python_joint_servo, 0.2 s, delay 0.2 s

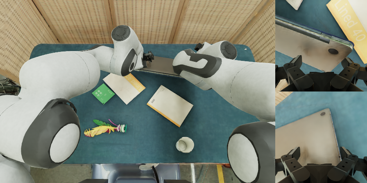R joints -3 26 3 -121 30 162 -46, 643 -251 95, 30 17 -94, -41 -86 -29, 85. L joints -2 40 -21 -100 6 155 107, 682 -25 95, 22 -25 -94, -10 96 -28, 85. Camera 211 0 851, 37 0 -93, 1 -100 1
right.servo_j([-0.047, 0.446, 0.047, -2.113, 0.525, 2.826, -0.797])
right.gripper.move(0.085)
left.servo_j([-0.026, 0.698, -0.361, -1.749, 0.107, 2.697, 1.862])
left.gripper.move(0.085)

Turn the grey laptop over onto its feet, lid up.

right.servo_j([0.058, 0.433, -0.038, -2.045, 0.451, 2.636, -0.569])
left.servo_j([-0.066, 0.685, -0.362, -1.695, -0.017, 2.553, 1.746])
